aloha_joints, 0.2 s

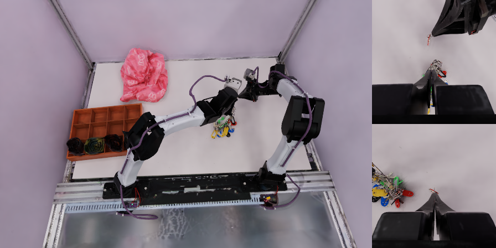R joints -10 108 77 -40 -59 -69, 411 -246 108, 31 82 -49, 94 -35 2, 2. L joints -59 120 96 -9 -18 -19, 335 -175 146, 67 -53 -51, -56 -82 12, 2. Camera -177 47 947, 47 -2 -89, -5 -100 0
[-1.028, 2.089, 1.678, -0.156, -0.306, -0.329, 0.02, -0.173, 1.888, 1.344, -0.690, -1.023, -1.208, 0.02]

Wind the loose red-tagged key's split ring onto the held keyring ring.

[-1.038, 2.118, 1.675, -0.107, -0.381, -0.311, 0.00, -0.173, 1.888, 1.344, -0.690, -1.023, -1.208, 0.00]
